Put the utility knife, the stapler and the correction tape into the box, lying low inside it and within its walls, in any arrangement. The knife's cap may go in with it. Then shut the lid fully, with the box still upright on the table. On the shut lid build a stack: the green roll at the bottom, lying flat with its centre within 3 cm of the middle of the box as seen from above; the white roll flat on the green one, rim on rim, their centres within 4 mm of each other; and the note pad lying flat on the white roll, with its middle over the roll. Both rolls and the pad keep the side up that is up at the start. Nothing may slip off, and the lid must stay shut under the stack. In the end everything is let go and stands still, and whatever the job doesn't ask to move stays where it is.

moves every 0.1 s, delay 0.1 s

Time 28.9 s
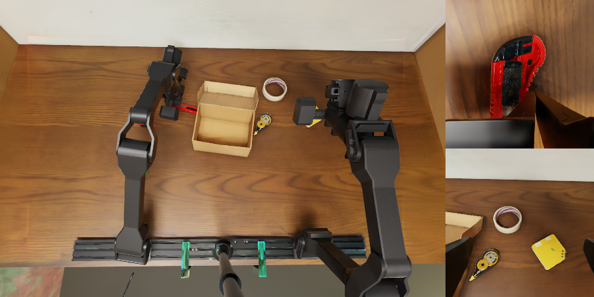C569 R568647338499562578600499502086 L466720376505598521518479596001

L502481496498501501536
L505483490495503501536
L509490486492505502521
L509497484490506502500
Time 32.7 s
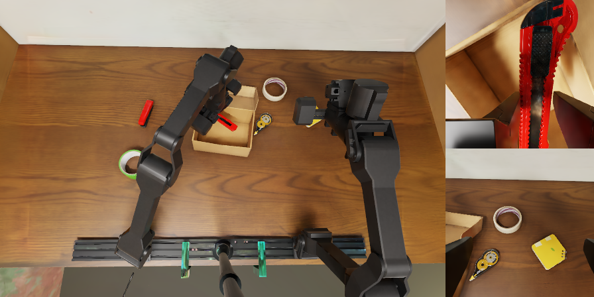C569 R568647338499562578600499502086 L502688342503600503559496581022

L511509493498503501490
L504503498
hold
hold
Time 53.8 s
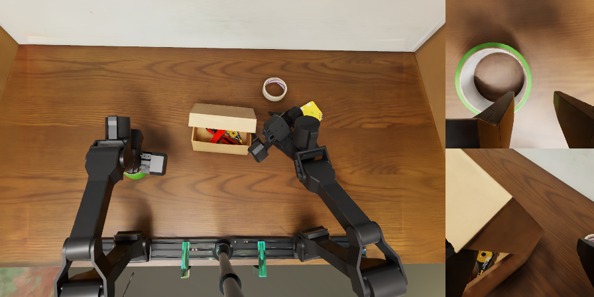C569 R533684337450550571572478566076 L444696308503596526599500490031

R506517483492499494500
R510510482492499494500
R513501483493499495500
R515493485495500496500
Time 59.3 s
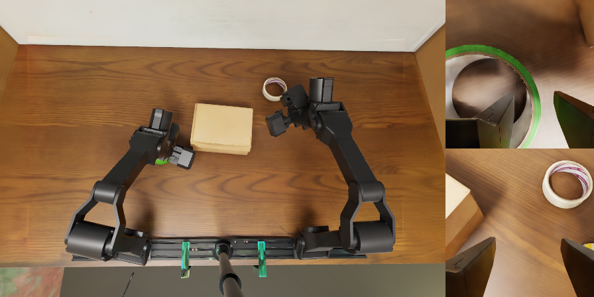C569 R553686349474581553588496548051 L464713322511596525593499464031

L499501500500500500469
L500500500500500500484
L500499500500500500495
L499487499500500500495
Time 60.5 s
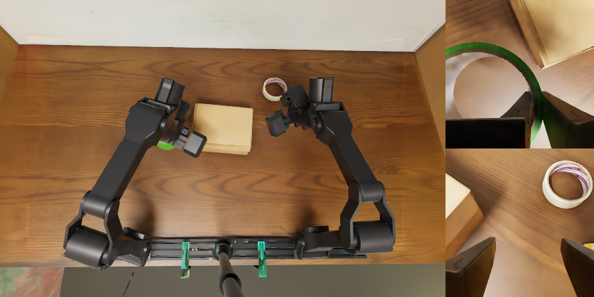C569 R553686349474581553588496548051 L477681324514596523587499451006

L567496516500517500495
L566500515501515500495
L564502516501513500495
L547506512500509500495
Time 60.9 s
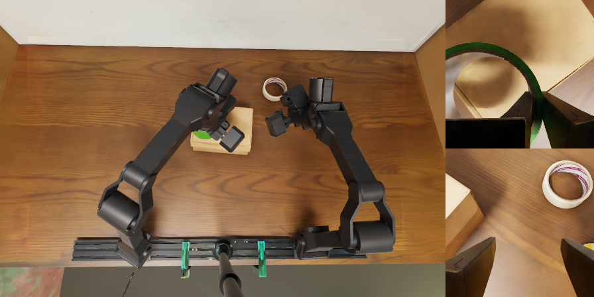C569 R553686349474581553588496548051 L504680331518596519574499433006

L531509508500505500495
L513506504
L504502501
hold
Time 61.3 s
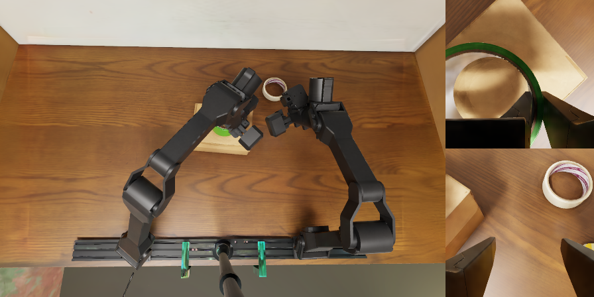C569 R553686349474581553588496548051 L515683333519596518569499428006

hold
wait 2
L499506504
L497513507
L498515505
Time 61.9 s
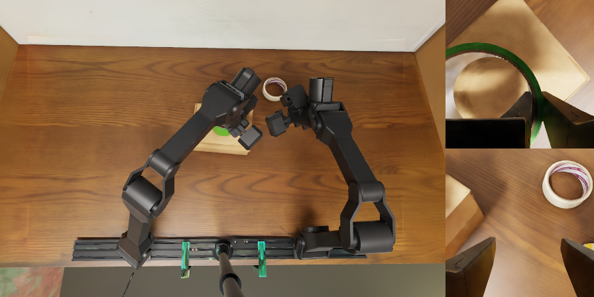C569 R553686349474581553588496548051 L514684334519596518570499428006

L499512502
L500507500500501500519
L500503501500501500519
L500501500500500500516
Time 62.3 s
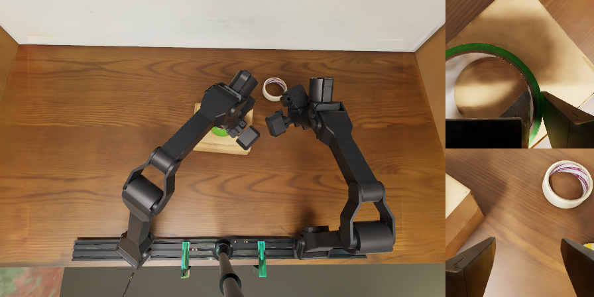C569 R553686349474581553588496548051 L514689335519596518570500428017

hold
hold
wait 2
R505505513497505500479 L499484499
R510511525494509500479 L497468498
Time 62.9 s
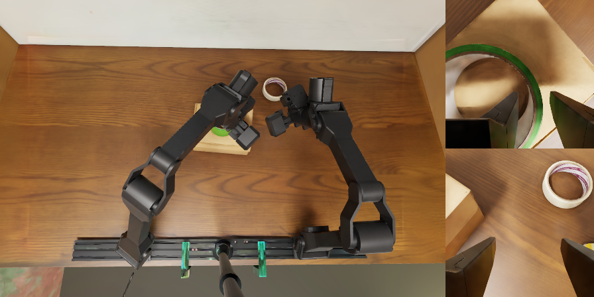C569 R553686350474581553588496548044 L514688335519596519569500428025

R518517544490515499493 L481468478502499499515
R523523557487519499508 L463478457504499498515
R526525563486521498500 L453492447506498497525
R526525562486520498500 L450499445507498497517
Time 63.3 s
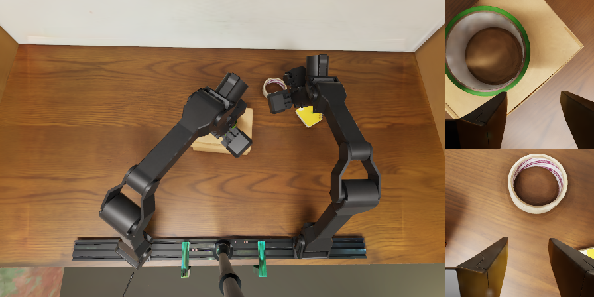C569 R560695368486589544596501528031 L504677324521595522570501429046

R520519547490516498500 L450510444506497498527
R514513533493511499500 L450517445506497498517
R506506516497505499500 L464522461505497498517
R502501506 L477523475504498499506
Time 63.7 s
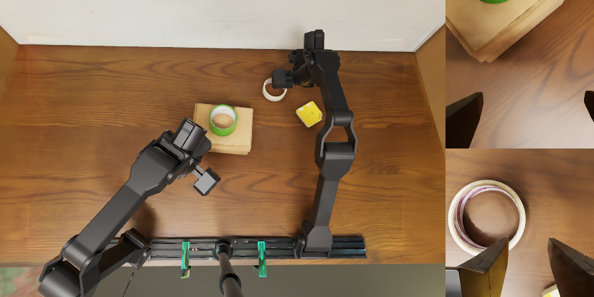C569 R568702385496594533600501509030 L485680302523592531573504432081

L490513490502499500505
L497505497
hold
hold
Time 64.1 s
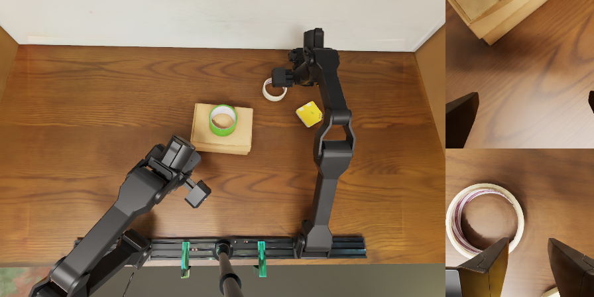C569 R568703386497594533600501508030 L481685298523591534574506433087

hold
R499512503
R497524508
R495533510
R495534511
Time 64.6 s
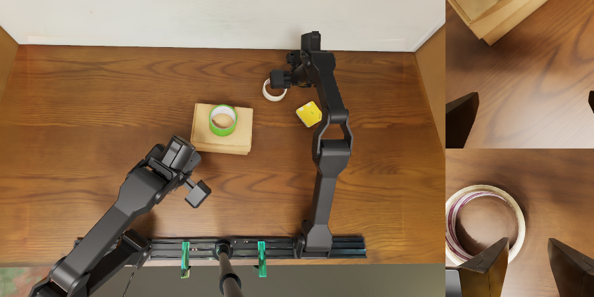C569 R567709388497594533600500508030 L481685298523591534574506433087

R498527510
R499521508
R499510504
R500502502
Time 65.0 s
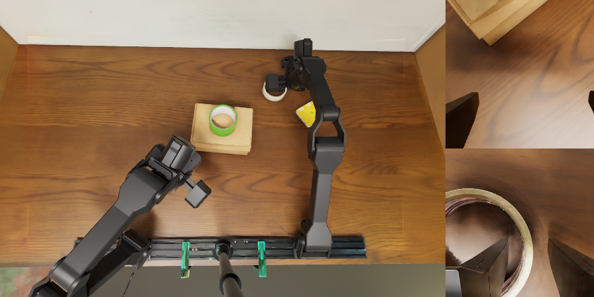C569 R566719391497594533600500508030 L481685298523591534574506433087

hold
hold
hold
hold
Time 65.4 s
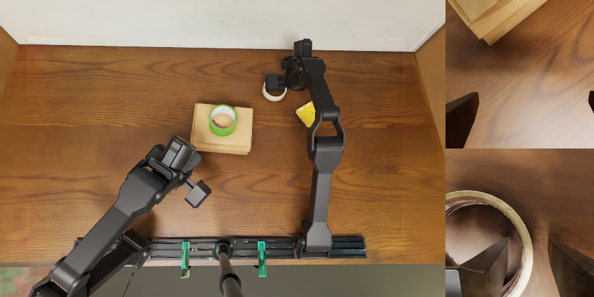C569 R566719391497594533600500508030 L481685298523591534574506433087

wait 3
R500500500500500500470
R500500500500500500470
R500500500500500500485
R500500500500500500494
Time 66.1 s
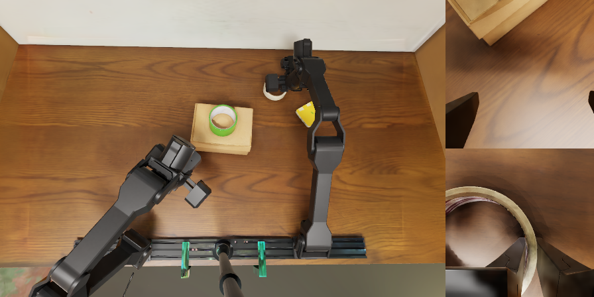C569 R566719391497594533600500508006 L481685298523591534574506433087

R500486499500500500494
R500473499500500500494
R496453496503499500494
R492439492506499500494
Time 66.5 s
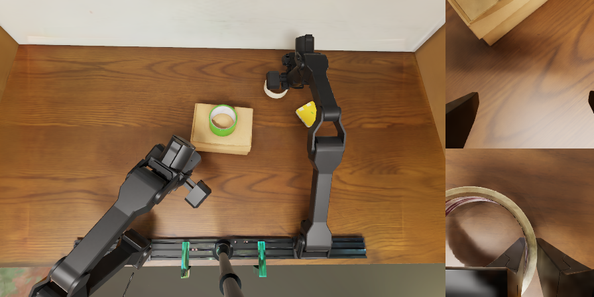C569 R566710391497594534600500508006 L481685298523591534574506433087

R486434487507497501494
R482436482506496501494
R470450471501494500494
R459462462496491500494
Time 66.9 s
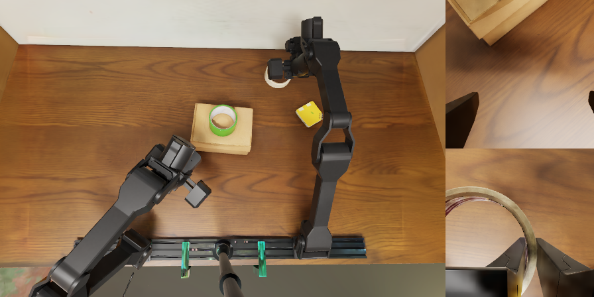C569 R560687386495591541599500512006 L481685298523591534574506433087

R452477455493488499494
R450488453493487499494
R449496453496486499494
R448499452499486499494
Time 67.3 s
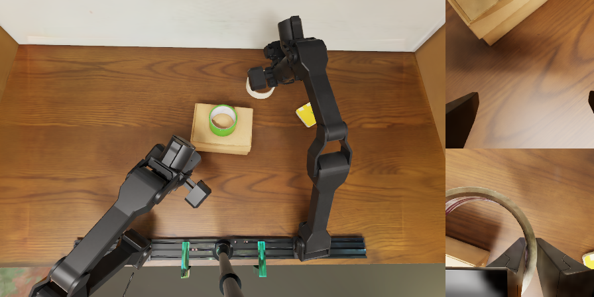C569 R541678368490594532596501528006 L481685298523591534574506433087

R449499453500485500494
R450500454500484500494
R463499465500488500494
R474500476500492500494
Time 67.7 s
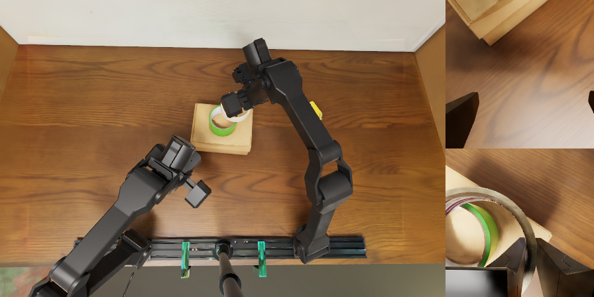C569 R521677350484594529588500548006 L481685298523591534574506433087

R488499489500496500494
R496500496
hold
hold
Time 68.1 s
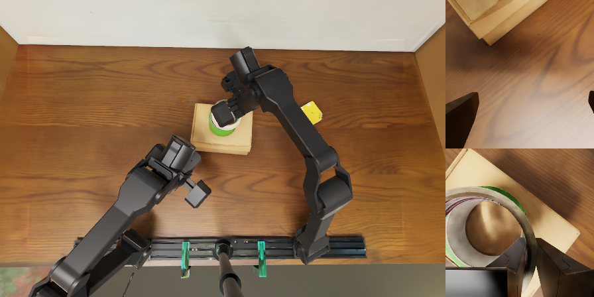C569 R516677345482594528585500552006 L481685298523591534574506433087

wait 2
R497506504
R493513509
R495515507
R497513503
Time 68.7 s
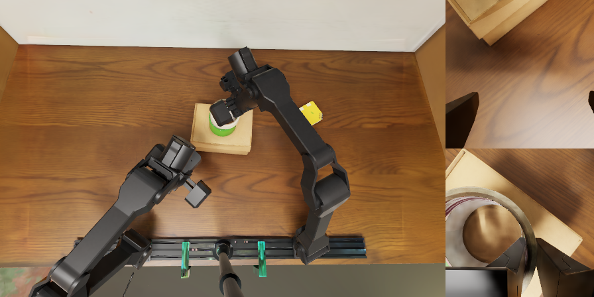C569 R514680347482594528585500553006 L481685298523591534574506433087

R499507501500500500518
R500502500500500500518
R500501500500500500516
hold
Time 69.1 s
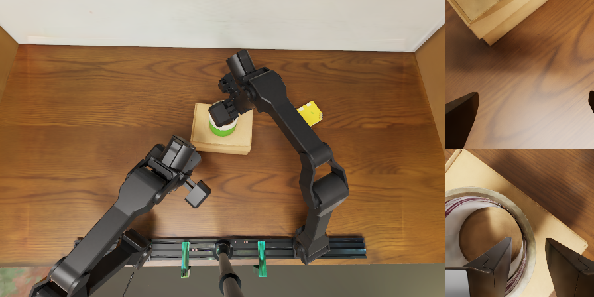C569 R514682348482594528585500553025 L481685298523591534574506433087

hold
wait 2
R501486499
R501472499
R522462503500501499507
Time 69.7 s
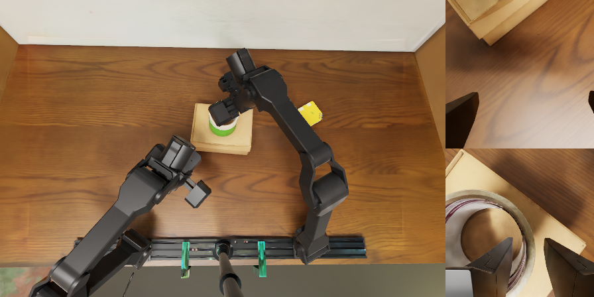C569 R514679348482594528585500553024 L481685298523591534574506433087

R543463507499502498507
R561474510498504498513
R567484511498504498508
R570493512498504498514
